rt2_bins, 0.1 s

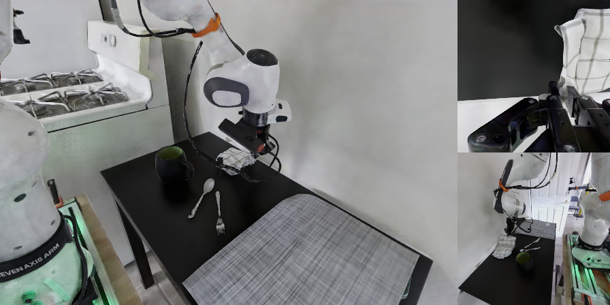R 588 5 104, 27 21 -94, -9 98 19, 9. Camera 91 -423 514, 56 63 -53, 76 -65 2

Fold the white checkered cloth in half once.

0 128 133 130 114 127 128 254
